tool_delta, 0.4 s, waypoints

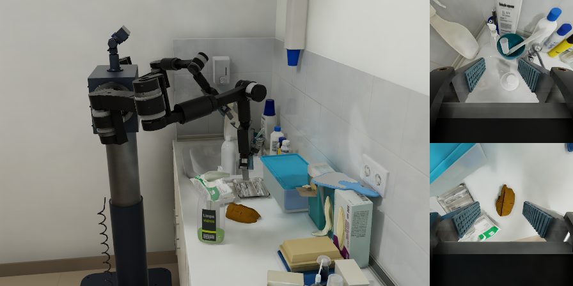R 129 659 1460, 9 99 10, -27 12 -96, 74. L 67 624 2139, 50 78 38, 55 6 -83, 58. Camera 857, 0 34 94, 100 0 0

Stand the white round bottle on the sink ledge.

R500500500500500500501 L436524503498505528501
